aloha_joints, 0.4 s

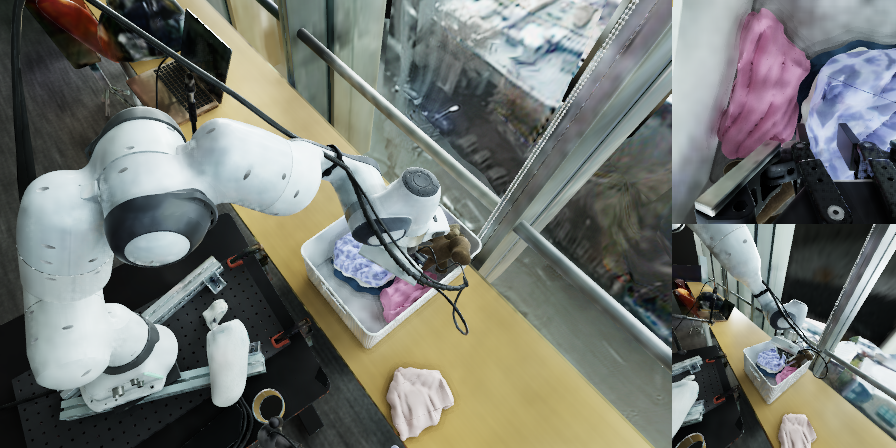R joints -6 30 -6 -108 4 138 -41, 622 -123 132, 0 1 -100, -45 89 1, 31. Camera 282 -406 1033, 26 44 -86, 86 -51 0
[-0.099, 0.519, -0.104, -1.886, 0.073, 2.409, -0.708, 0.35]

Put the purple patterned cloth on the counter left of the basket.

[-0.105, 0.543, -0.098, -1.848, 0.058, 2.399, -0.681, 0.35]
